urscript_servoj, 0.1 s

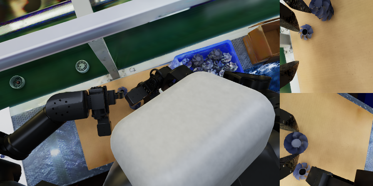R joints -20 -32 64 -132 32 59 74, 220 34 56, -12 46 -88, 96 26 1, 53. L joints -41 56 -67 -128 -53 -35 -80, 292 128 74, 20 -6 -98, 26 97 -1, 70. Camera 144 38 847, 14 -5 -99, -34 -94 0
servoj([-0.3543, -0.5545, 1.1204, -2.3034, 0.5648, 1.0271, 1.2854]) # right
rq_move(110) # right
servoj([-0.7132, 0.9716, -1.1760, -2.2401, -0.9289, -0.6078, -1.3909]) # left
rq_move(63) # left

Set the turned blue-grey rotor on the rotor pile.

servoj([-0.3543, -0.5540, 1.1193, -2.3037, 0.5645, 1.0277, 1.2875]) # right
rq_move(63) # right
rq_move(62) # left
